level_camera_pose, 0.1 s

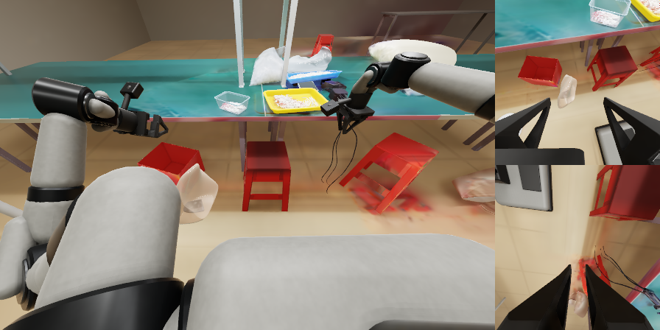R 342 328 484, 1 100 0, -16 1 99, 21. L -323 292 453, 14 70 70, 98 0 -20, 89. Base. Camera 424, -1 72 69, 100 2 0
R585582371501600500484501599021 L419573363514570570598500480089 B500500500

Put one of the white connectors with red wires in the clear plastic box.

R585582371501600500484501599022 B510502500
